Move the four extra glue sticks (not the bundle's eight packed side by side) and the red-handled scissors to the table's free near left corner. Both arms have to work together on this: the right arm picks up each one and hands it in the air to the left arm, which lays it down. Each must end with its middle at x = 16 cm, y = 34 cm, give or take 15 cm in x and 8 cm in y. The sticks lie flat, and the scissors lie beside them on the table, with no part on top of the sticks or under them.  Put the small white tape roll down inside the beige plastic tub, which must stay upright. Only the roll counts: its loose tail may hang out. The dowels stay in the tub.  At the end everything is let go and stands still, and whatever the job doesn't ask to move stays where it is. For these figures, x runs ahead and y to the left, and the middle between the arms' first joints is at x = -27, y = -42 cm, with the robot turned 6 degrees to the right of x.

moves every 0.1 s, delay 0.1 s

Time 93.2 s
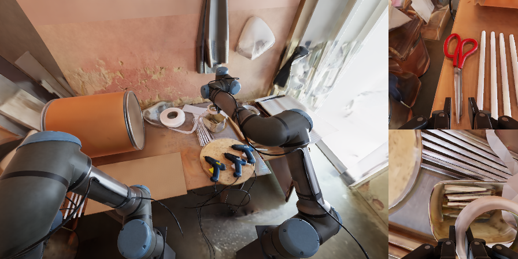C546 R543688470500600500440500580014 L315714321476575562593499537025

hold
hold
hold
hold
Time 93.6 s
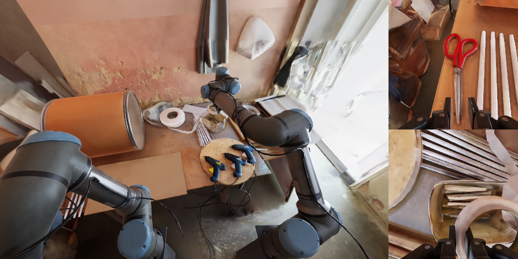C546 R543688470500600500440500580014 L315714321476575562593499537025

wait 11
R500504500
R500509500
R500512500
R500513500
R500513500
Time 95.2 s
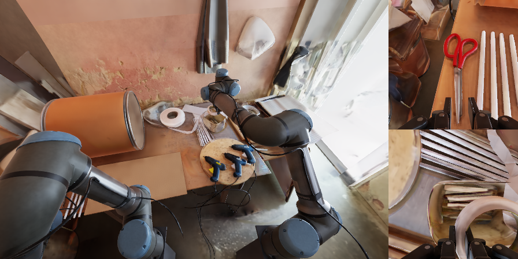C546 R543691470500600500440500580014 L315714321476575562593499537025

R500513500
R500512500
R500512501
R500514500
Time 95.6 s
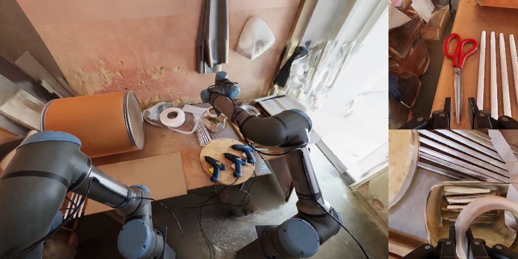C546 R543696470500600500440500580014 L315714321476575562593499537025

R500515500
R500516500
R500515500
R500515500
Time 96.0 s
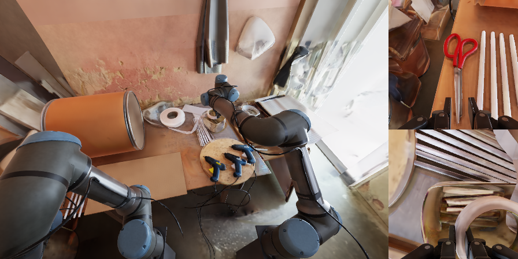C546 R543701470500600500440500580014 L315714321476575562593499537025

R500515500
R500515500
R500516500
R500515500
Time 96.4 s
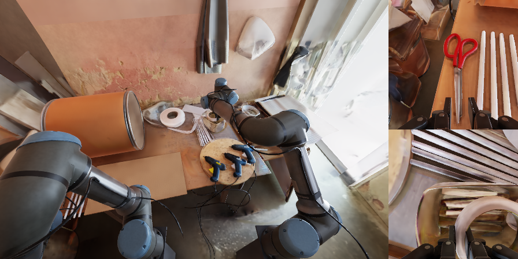C546 R543707470500600500440500580014 L315714321476575562593499537025

R500516500
R500514500
R500512500
R500508500
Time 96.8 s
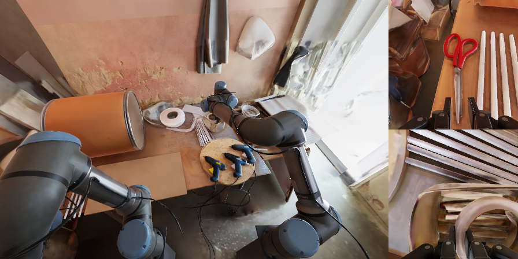C546 R543712470500600500440500580014 L315714321476575562593499537025

R500507500
R500504500
hold
R500499500500500500514
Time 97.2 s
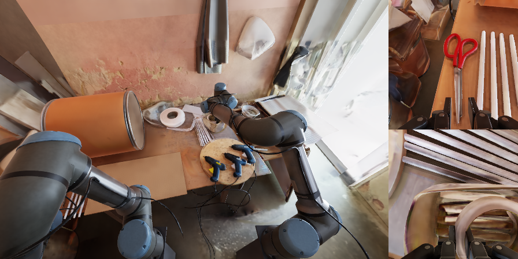C546 R543714470500600500440500580014 L315714321476575562593499537025

R500499500500500500513
R500499500500500500513
R500499500500500500506
hold
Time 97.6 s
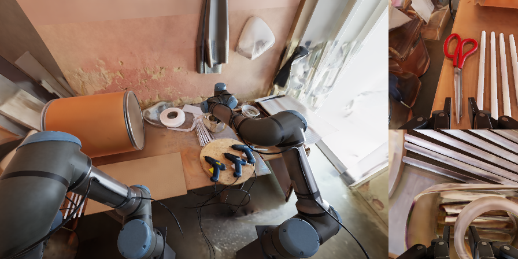C546 R543714470500600500440500580027 L315714321476575562593499537025

hold
R500493500
R500488500
R500484500
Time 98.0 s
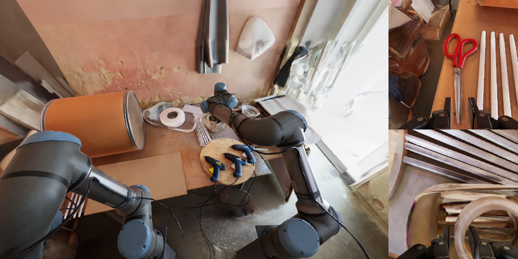C546 R543714470500600500440500580027 L315714321476575562593499537025

R500483501
R500483501
R500483501
R500483500
